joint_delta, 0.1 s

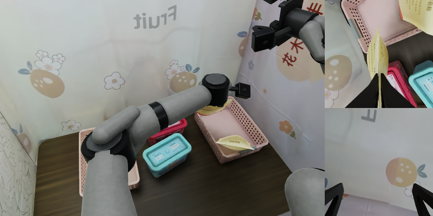R joints -15 50 42 -137 -17 -6 -63, 495 -272 588, 95 27 -13, 6 25 97, 89. L joints -76 -1 -65 -85 -6 49 -60, 491 -201 285, 31 -27 -91, -85 35 -40, 3. Camera 32 109 831, 64 -18 -75, -27 -96 0

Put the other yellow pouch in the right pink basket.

R500500500500500500500501 L515414489469474554563497
